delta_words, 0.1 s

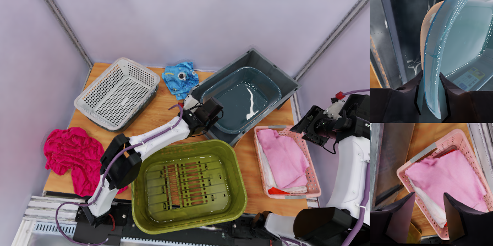R 429 630 261, 6 85 52, 84 23 -48, 48. L 130 742 367, 27 75 60, 62 -62 48, 21. Camera 831, 1 91 42, 100 -1 0

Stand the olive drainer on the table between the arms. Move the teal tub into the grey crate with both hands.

R right 44 down 38 near 32 ccw 18 tipright 10 close 1 L left 3 down 31 tipnear 1 tipleft 1 close 21
